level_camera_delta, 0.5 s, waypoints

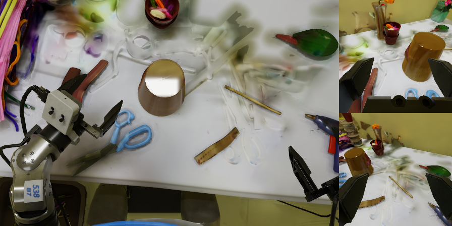R 272 493 18, -39 28 88, 92 7 39, 82. L -96 561 114, 58 31 76, 81 -7 -59, 82. Camera 704, 6 99 13, 100 -6 0

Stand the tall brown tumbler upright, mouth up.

L574526489522522489500
